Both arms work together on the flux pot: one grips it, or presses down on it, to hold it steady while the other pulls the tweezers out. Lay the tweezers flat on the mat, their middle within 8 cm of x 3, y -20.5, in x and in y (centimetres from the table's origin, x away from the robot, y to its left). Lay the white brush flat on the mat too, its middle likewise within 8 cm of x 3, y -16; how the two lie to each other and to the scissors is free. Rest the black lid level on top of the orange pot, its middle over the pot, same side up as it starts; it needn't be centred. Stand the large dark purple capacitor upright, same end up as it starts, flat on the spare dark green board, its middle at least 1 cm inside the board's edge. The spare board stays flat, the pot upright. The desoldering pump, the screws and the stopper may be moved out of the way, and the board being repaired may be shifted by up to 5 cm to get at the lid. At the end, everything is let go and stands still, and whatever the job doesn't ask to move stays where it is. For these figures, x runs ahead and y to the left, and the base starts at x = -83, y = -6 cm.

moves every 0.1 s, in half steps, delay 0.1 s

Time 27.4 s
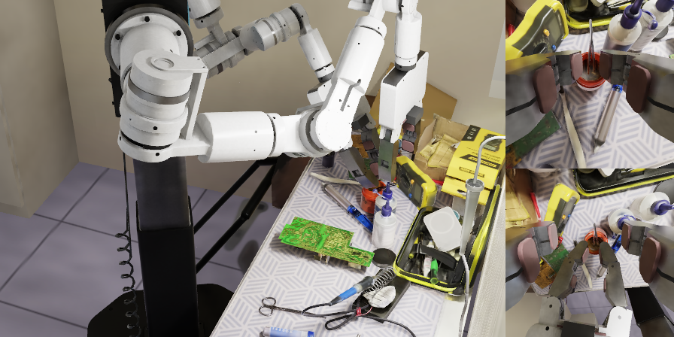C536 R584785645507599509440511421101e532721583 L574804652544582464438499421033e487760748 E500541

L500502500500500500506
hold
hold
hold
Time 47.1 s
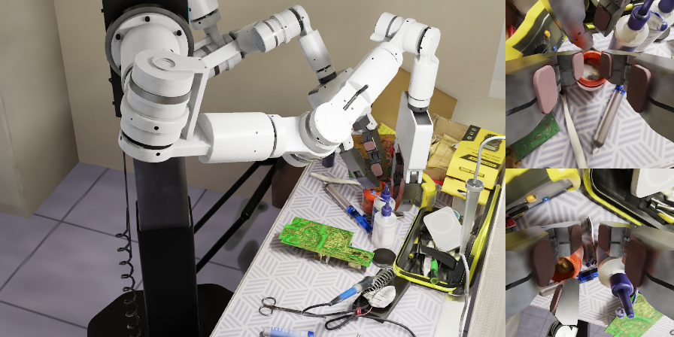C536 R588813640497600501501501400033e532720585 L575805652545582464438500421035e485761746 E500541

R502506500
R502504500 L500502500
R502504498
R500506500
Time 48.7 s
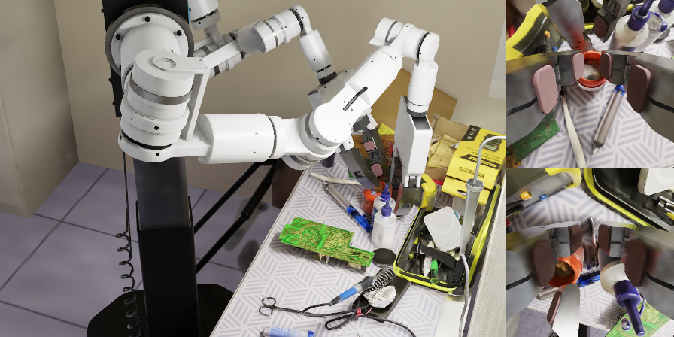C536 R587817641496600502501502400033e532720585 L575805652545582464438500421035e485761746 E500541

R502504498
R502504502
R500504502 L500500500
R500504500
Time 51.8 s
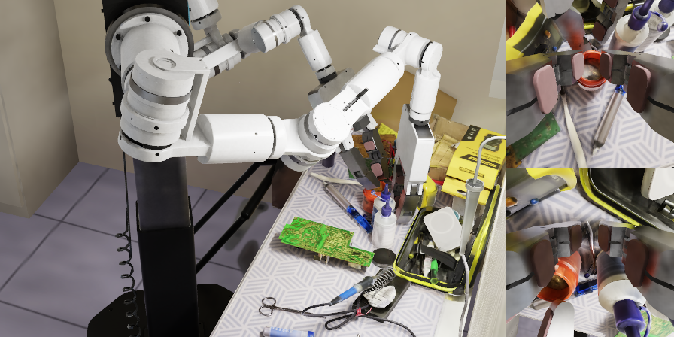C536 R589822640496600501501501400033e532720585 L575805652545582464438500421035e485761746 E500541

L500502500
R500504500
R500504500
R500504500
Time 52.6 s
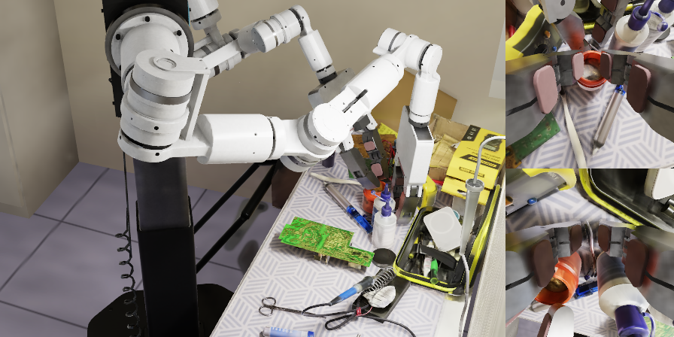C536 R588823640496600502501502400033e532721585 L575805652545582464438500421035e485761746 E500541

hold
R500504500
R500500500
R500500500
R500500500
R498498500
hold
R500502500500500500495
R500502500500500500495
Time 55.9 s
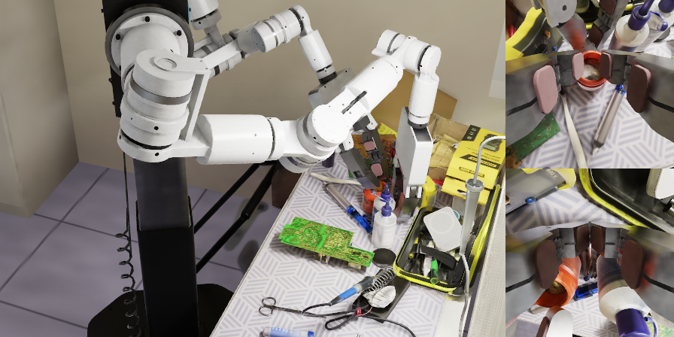C536 R588824640496600501501502400016e531722585 L575805652545582464438500421035e485761746 E500541

R510500503499500492500
R510500503499500494500
R508500503
R506500503501500494500 L500502500
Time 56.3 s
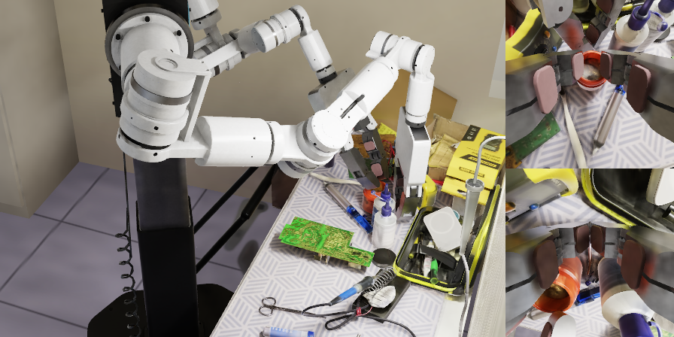C536 R590824641500600501501501400016e531724583 L575805652545582464438500421035e485761746 E500541

R507500505501500492500e498518486
R505502505501500494500
hold
R502500502498500498500
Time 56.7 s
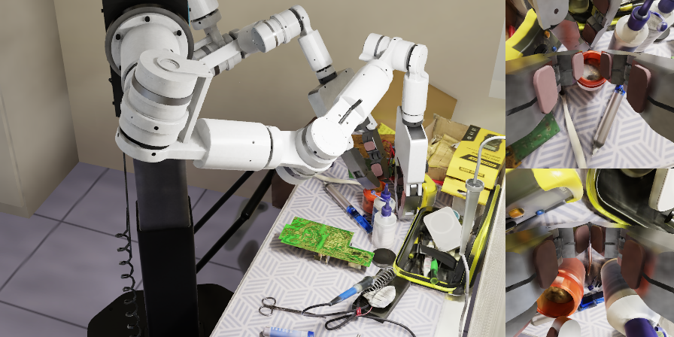C536 R592823642505600502501502400016e531726581 L575805652545582464438500421035e485761746 E500541

R506500503499500496500
R506500503501500494500
R504500503
R502500502500500498500
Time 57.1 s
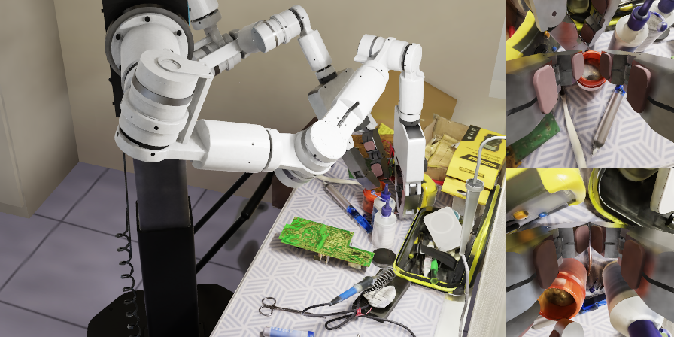C536 R592823643508600502501502400016e530728581 L575805652545582464438500421035e485761746 E500541

R504500503501500496500
R504500503
R502502502499500496500
R503500504
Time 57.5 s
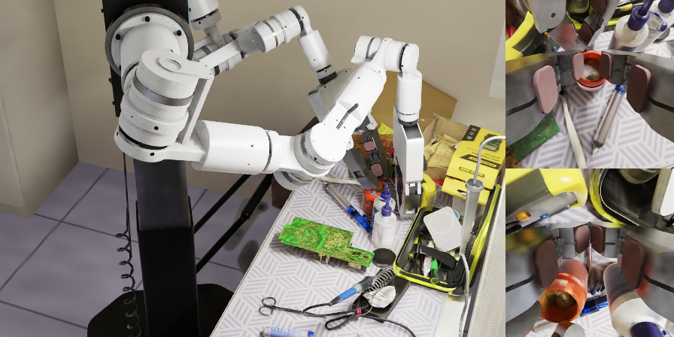C536 R593823643511599502501502400016e530729580 L575805652545582464438500421035e485761746 E500541

hold
R500498500500500500507
R500498500500500500507
R500496500500500500507
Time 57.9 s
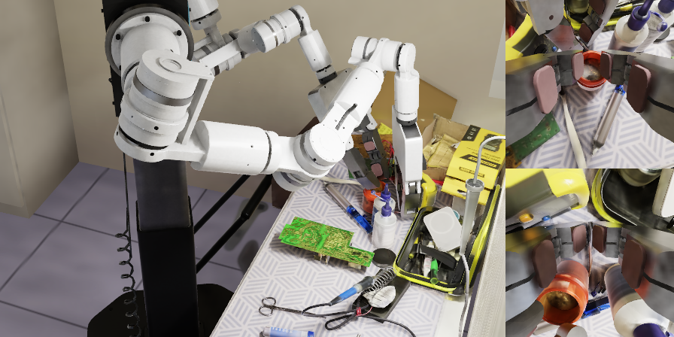C536 R594823644512599501501501400021e530729580 L575805652545582464438500421035e485761746 E500541

R500494500500500500505
R500494500
hold
hold
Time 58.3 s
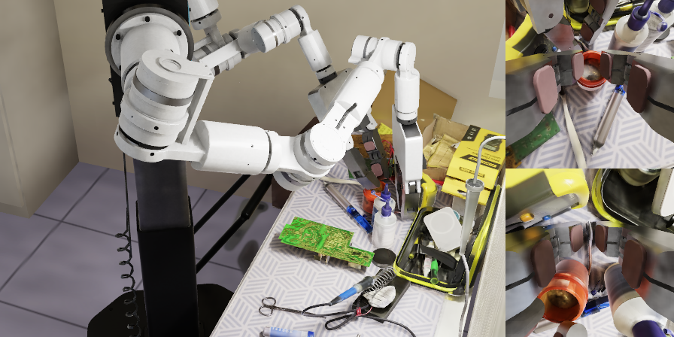C536 R593823644511599501501501400028e530729580 L575805652545582464438500421035e485761746 E500541

hold
hold
hold
hold
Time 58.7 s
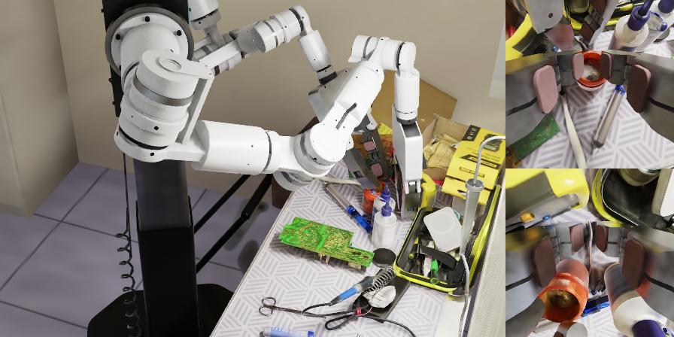C536 R593823644512599501501501400028e530729580 L575805652545582464438500421035e485761746 E500541

hold
hold
hold
hold
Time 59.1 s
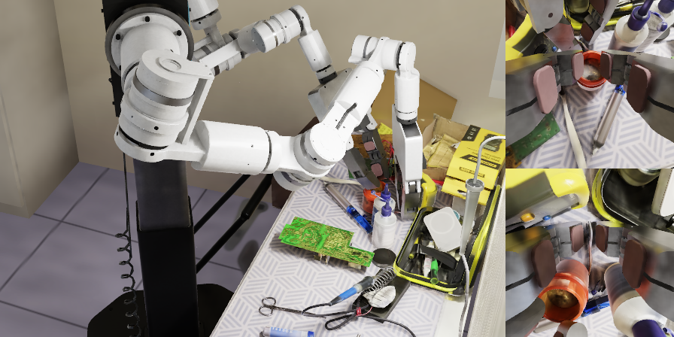C536 R593823644512599501501501400028e530729580 L575805652545582464438500421035e485761746 E500541

hold
hold
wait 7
R498500500499500504500
R494498501501498508500
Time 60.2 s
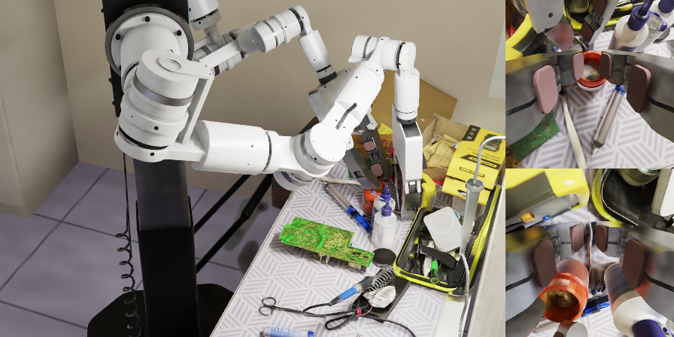C536 R593822644511599501501501400028e530728581 L575805652545582464438500421035e485761746 E500541

R492496501500498512500
R490496499500498516500
R490494503500496516500
R494496503499498510500
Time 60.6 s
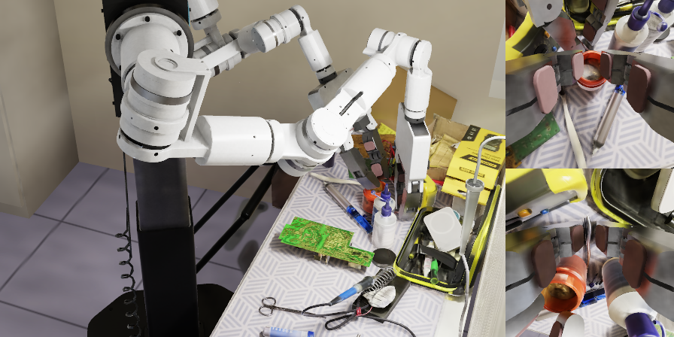C536 R591822643502600501503501400028e531722585 L575805652545582464438500421035e485761746 E500541

R494498499
R492500501501500504500
R492502499
R492500499499500504500
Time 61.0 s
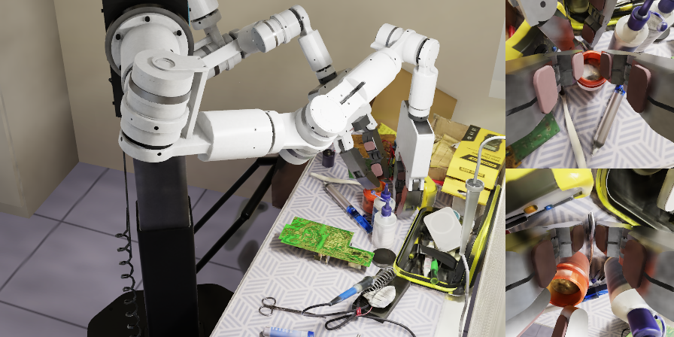C536 R590822644498600501504501400028e531719590 L575805652545582464438500421035e485761746 E500541

R492502501e488498527
R491502505
R491504505501500504500
R492504501
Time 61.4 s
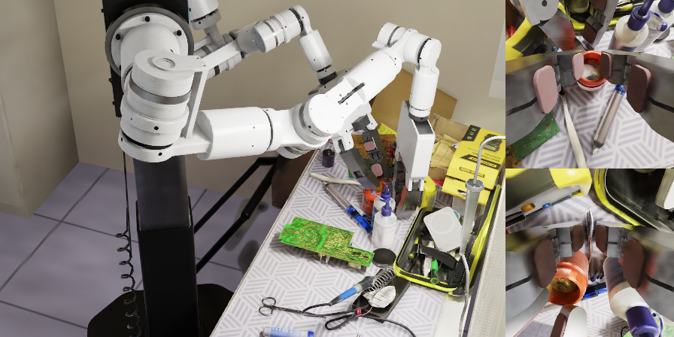C536 R590822644497600501504501400028e529719592 L575805652545582464438500421035e485761746 E500541

R494502501
R494502501
R496502499
R498504500
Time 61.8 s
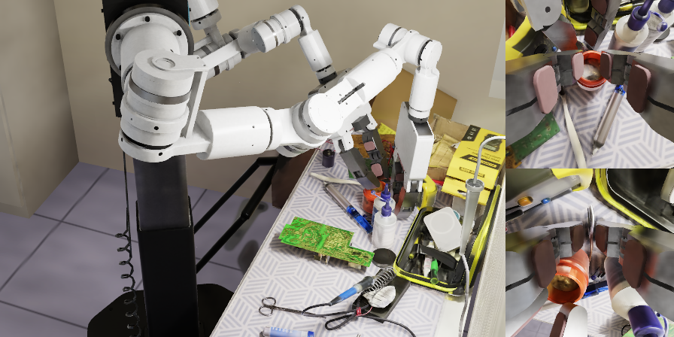C536 R588822644496600501504502400028e529719592 L575805652545582464438500421035e485761746 E500541

R498504500
R496506499
R498504500e505492493
R498502500e507488495
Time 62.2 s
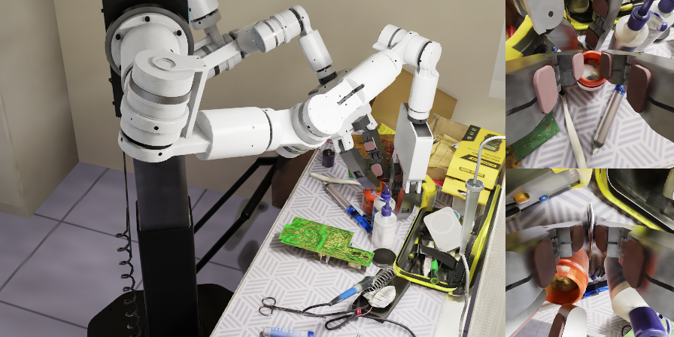C536 R588823644495600501504502400028e529720592 L575805652545582464438500421035e485761746 E500541

R503502492
R498504500500500500493
R498502500500500500493
R498502500
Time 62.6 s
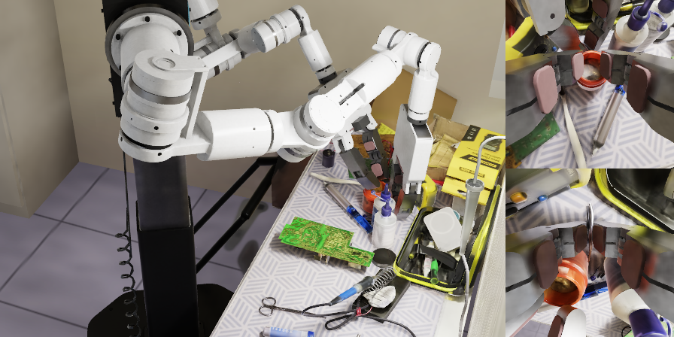C536 R588824644495600501504502400021e530719591 L575805652545582464438500421035e485761746 E500541

R498502500e501490504
R498502500500500502496
R502502498500500500495
hold
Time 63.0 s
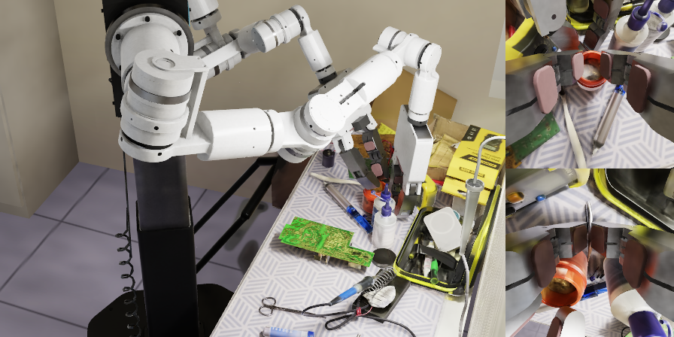C536 R588824644495600501504501400016e530719591 L575805652545582464438500421035e485761746 E500541

hold
hold
hold
hold
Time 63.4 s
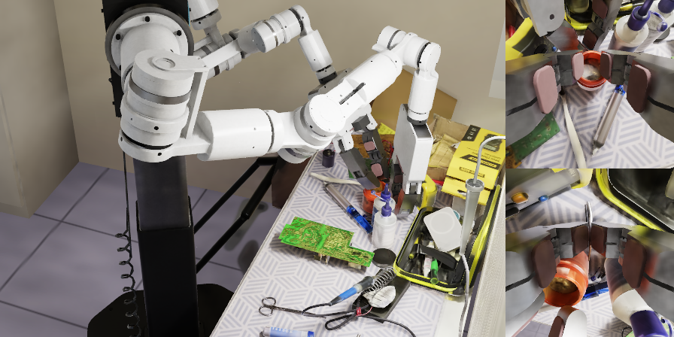C536 R588824644496600501504502400015e530719590 L575805652545582464438500421035e485761746 E500541

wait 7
R500500500
R500498500
R498496500
R500496500
R502496500e501492506
R500494498
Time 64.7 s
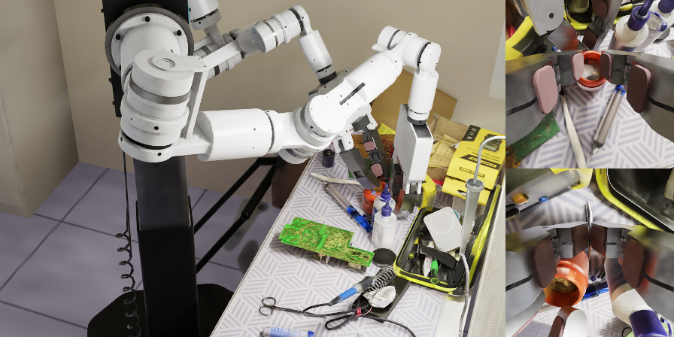C536 R588823644496600502504502400015e530719590 L575805652545582464438500421035e485761746 E500541

R500490498
R501490496
R503488496
R503488496e494500511
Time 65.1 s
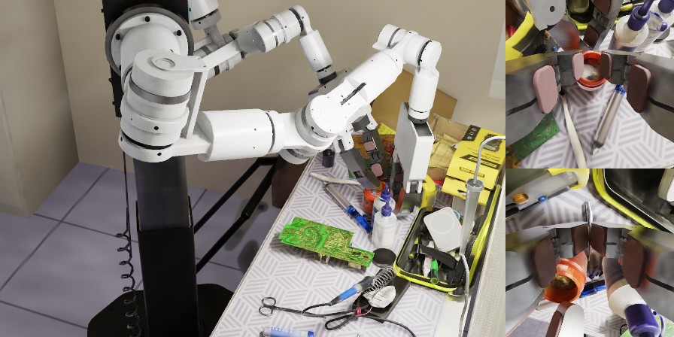C536 R588822643495600501504502400015e531719589 L575805652545582464438500421035e485761746 E500541

R502488498e494502513
R499492504
R497498504
hold
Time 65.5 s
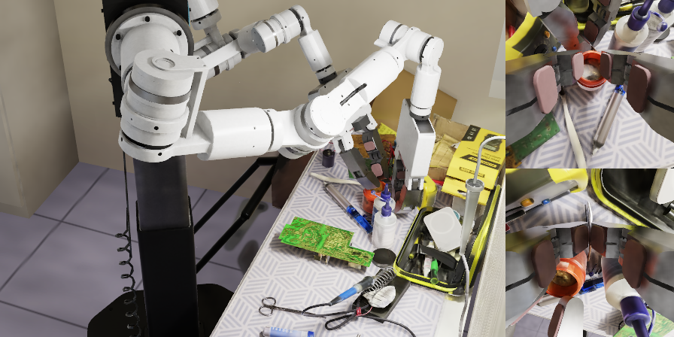C536 R589820643496600502504502400015e530719590 L575805652545582464438500421035e485761746 E500541

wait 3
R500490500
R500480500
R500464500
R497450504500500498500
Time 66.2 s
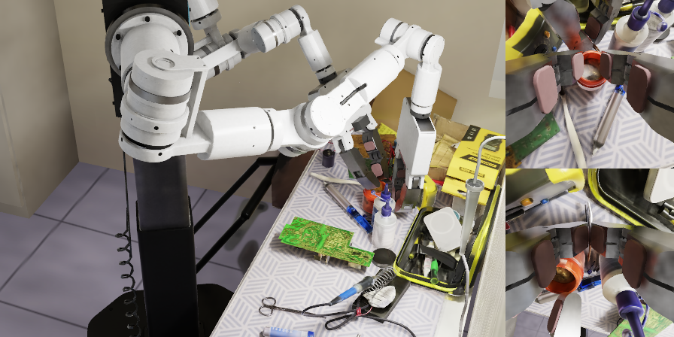C536 R589817642496600501503501400015e530719591 L575805652545582464438500421035e485761746 E500541

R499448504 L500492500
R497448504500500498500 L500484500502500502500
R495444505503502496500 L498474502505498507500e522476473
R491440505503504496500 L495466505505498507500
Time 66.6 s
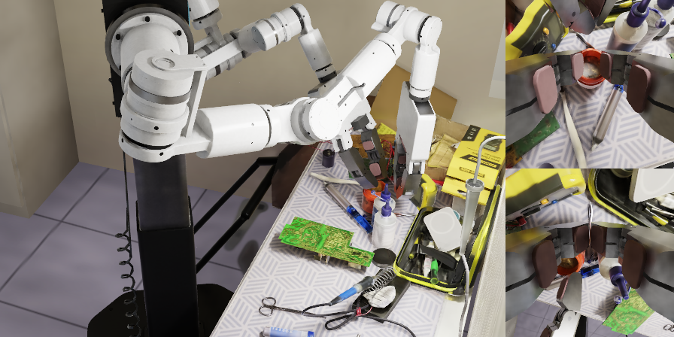C536 R588806642498600502503502400015e529721593 L573804653543584466438500421035e486759745 E500541

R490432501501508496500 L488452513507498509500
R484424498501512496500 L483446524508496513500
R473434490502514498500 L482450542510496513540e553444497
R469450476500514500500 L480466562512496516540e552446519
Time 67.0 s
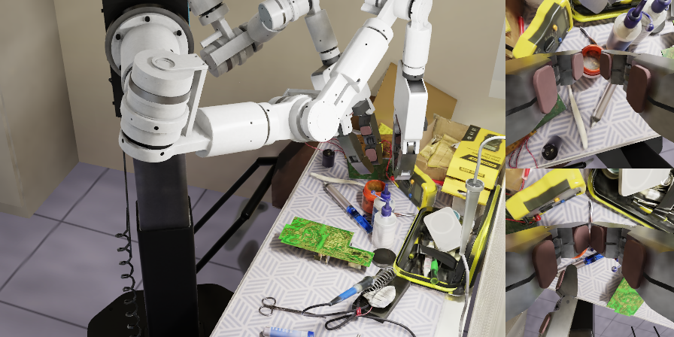C536 R585791641502600502496503400015e528722594 L570795657536589472440499420048e494751739 E500541

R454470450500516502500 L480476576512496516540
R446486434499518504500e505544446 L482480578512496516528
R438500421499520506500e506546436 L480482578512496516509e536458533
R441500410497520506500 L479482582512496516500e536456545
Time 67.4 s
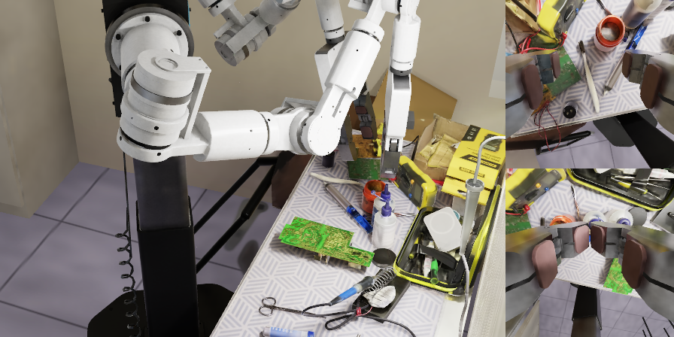C536 R574784630500600502483502402015e528728589 L564791673524595482443499418102e502742742 E500541

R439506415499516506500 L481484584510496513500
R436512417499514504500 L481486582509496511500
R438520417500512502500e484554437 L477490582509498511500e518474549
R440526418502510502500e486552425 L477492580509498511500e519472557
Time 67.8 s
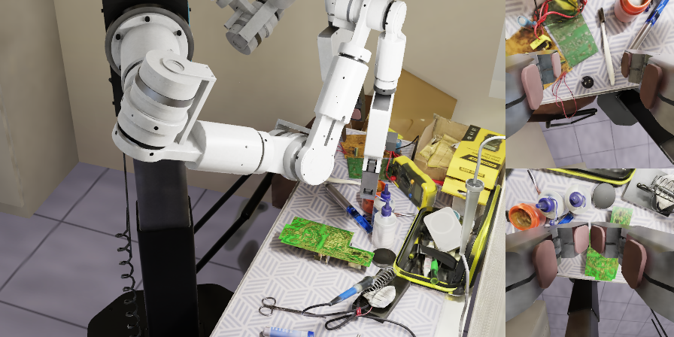C536 R561786612497600502471501404015e524739580 L558789691514599490445499417101e507736749 E500541

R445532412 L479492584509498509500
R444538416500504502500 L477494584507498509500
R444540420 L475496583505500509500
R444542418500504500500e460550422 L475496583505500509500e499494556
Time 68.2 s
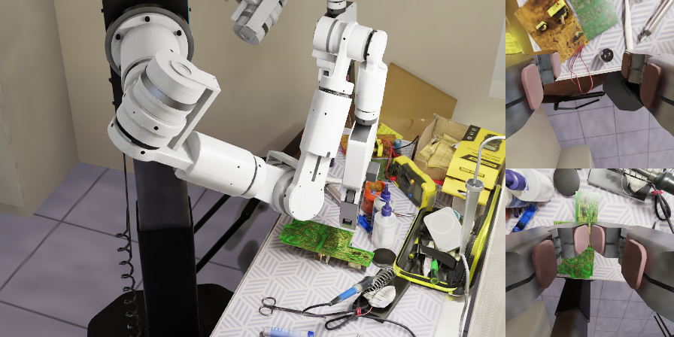C536 R549792594496600502467500406015e518751567 L553787709506600496446500416101e509733760 E500541

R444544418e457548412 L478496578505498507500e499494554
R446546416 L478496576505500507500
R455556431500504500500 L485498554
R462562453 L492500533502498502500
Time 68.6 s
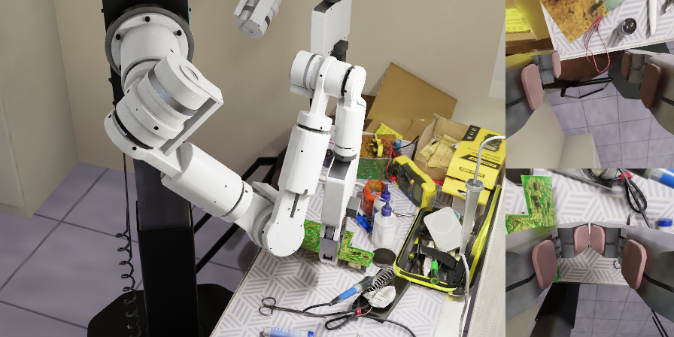C536 R538802576497600501465500406015e507762555 L548787725501600499446500416101e508733769 E500541

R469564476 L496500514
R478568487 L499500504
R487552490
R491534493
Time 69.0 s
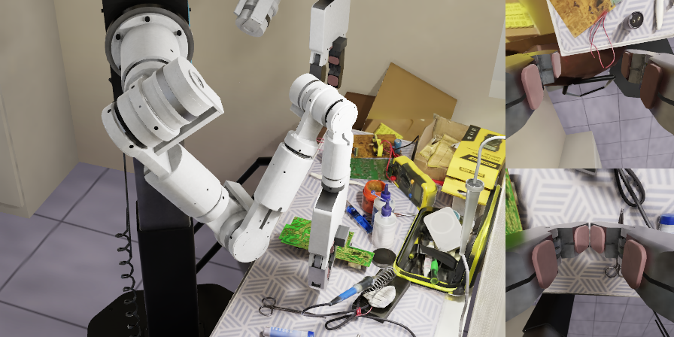C536 R533815571496600503464501407015e492771561 L547786728500600500446500416101e508733771 E500541

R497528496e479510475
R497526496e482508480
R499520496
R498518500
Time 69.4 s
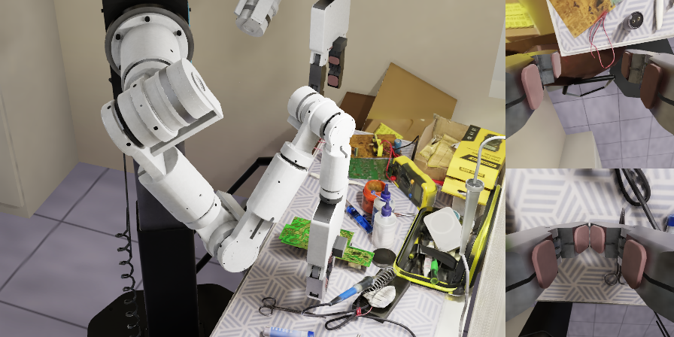C536 R532821570496600503464501407015e487774557 L547786728500600500446500416101e508733771 E500541

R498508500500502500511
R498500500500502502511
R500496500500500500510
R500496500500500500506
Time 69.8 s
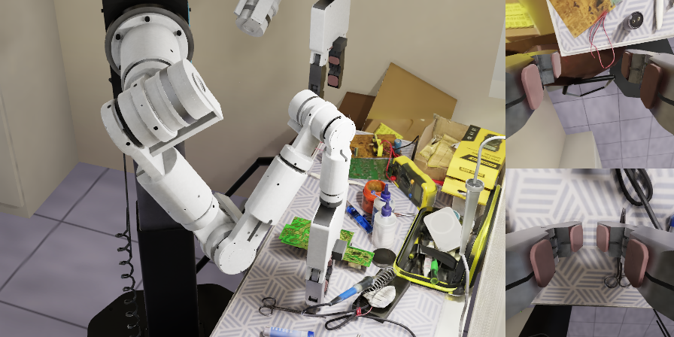C536 R532822570496600502463501407030e486774557 L547786728500600500446500416101e508733771 E500541

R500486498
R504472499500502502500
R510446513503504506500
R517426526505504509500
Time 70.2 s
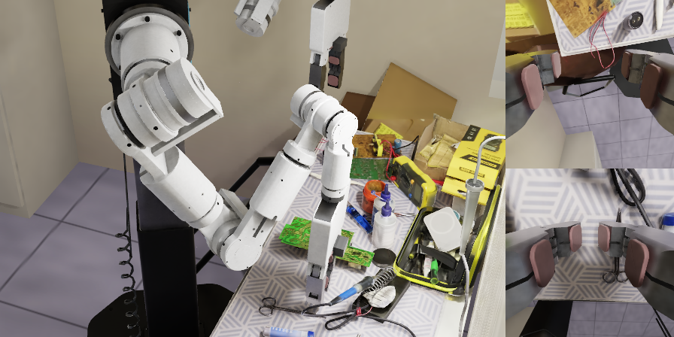C536 R532817569494600502462500408033e491772559 L547786728500600500446500416101e508733771 E500541

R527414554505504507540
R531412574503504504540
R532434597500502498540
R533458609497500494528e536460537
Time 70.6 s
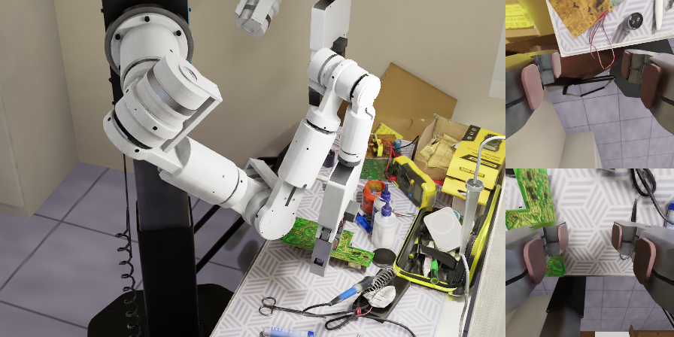C536 R537801582489599506458500409082e506761570 L548786727500600500446500416101e508733771 E500541

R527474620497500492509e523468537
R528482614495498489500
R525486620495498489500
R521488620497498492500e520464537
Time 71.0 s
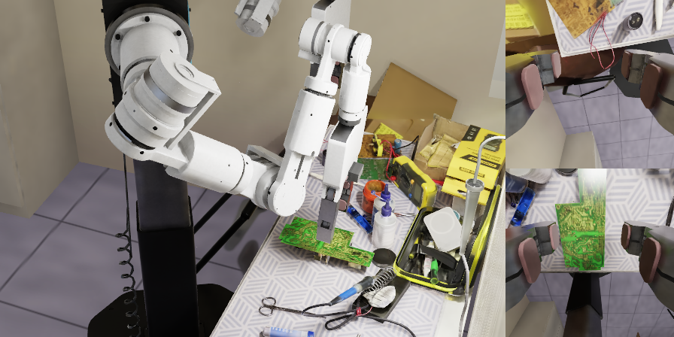C536 R543796606495600503458500409101e511754579 L548786727500600500446500416101e508733771 E500541

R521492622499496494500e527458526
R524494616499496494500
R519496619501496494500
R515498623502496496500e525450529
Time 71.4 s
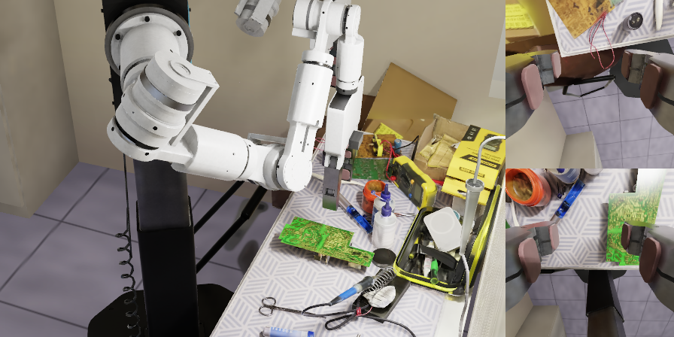C536 R547794633500600502460502408101e515745587 L548786727500600500446500416101e508733771 E500541

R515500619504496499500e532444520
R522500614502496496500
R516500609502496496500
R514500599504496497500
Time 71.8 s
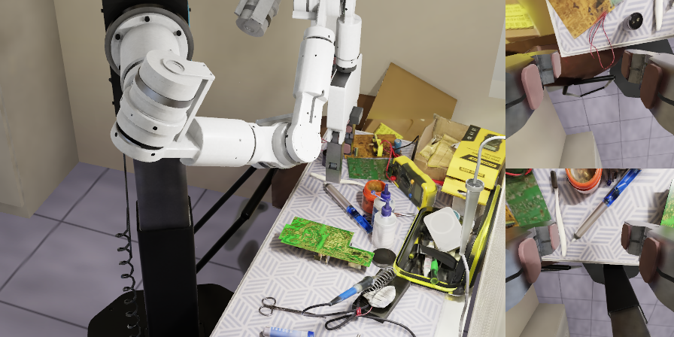C536 R551795659502600505463506407101e520734594 L548786727500600500446500416101e508733771 E500541

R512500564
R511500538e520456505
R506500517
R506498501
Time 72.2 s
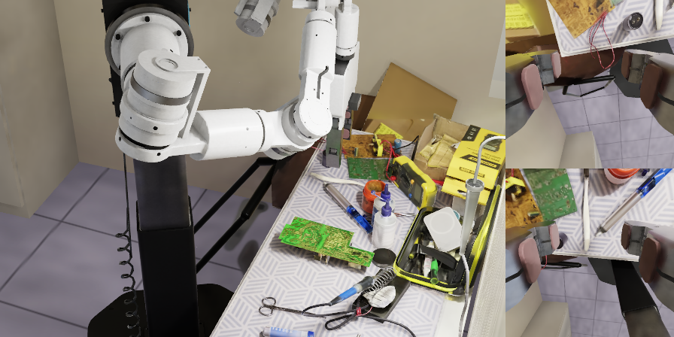C536 R552795673503600508465508407101e524724597 L548786727500600500446500416101e508733771 E500541

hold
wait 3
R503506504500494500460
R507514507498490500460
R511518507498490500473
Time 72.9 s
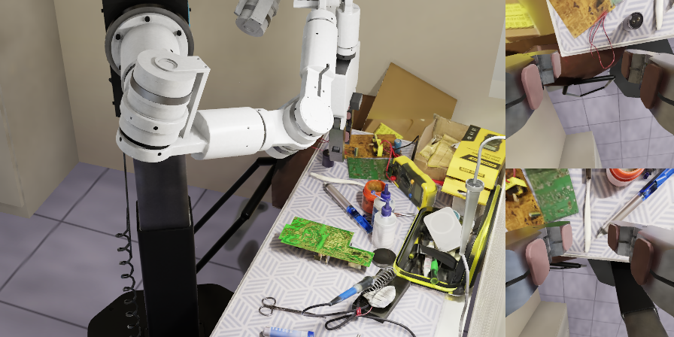C536 R553796673503600507468507405057e525722597 L547786728500600500446500416101e508733771 E500541

R513522508498490502478
R509530507498492502506
R512536504496496499500
R504552501494498501500
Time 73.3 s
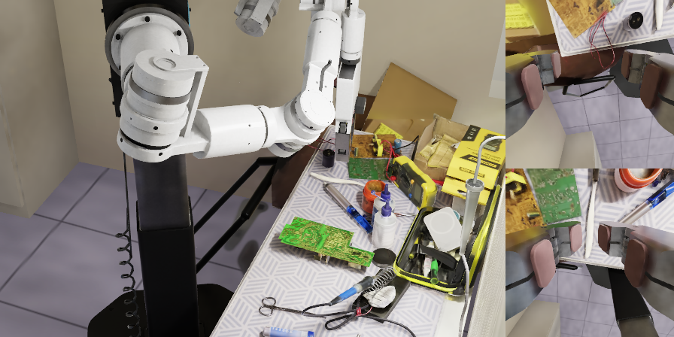C536 R555801675502600505474506404034e525720598 L547786728500600500446500416101e508733771 E500541

R502568496494500501500
R502566496494500501500
R498564498494500501500
R500544498
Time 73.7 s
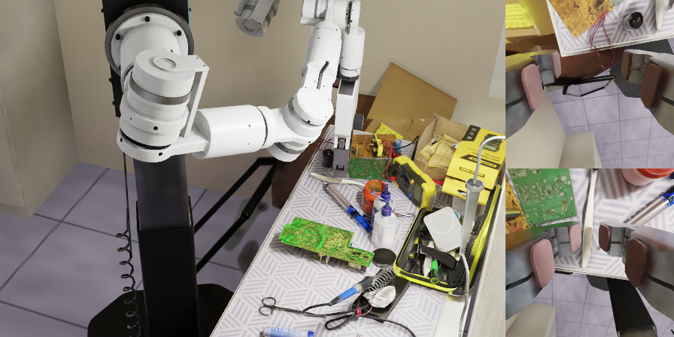C536 R555815675500600501474501403035e525719599 L548786727500600500446500416101e508733771 E500541

R502528496
R500524500
R500522500
R500510500
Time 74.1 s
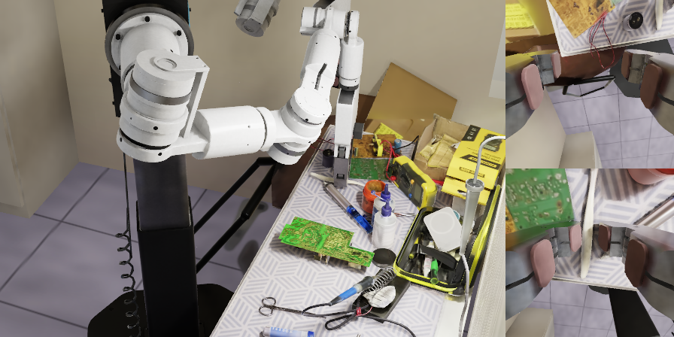C536 R556821675501600500474501403035e524720600 L548786728500600500446500416101e508733771 E500541

hold
hold
hold
hold
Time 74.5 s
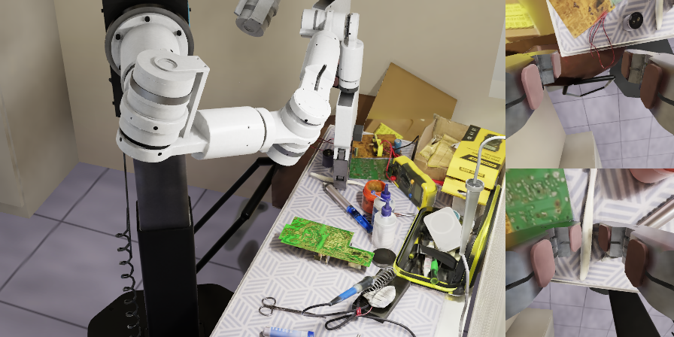C536 R556822675501600500474500403035e524720600 L548786728500600500446500416101e508733771 E500541

hold
R500502498
R500504498
hold
R500504500
R500504500
R498504500
R498504500
R500504500
R500504500
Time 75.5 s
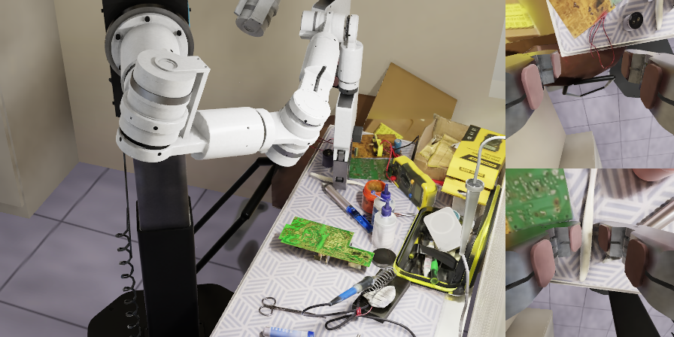C536 R555823675501600500474500403035e524721600 L548786728500600500446500416101e508733771 E500541

R500504500
R500504500
R500500500
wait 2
R498498500
R498496500
hold
R500502500500500500493
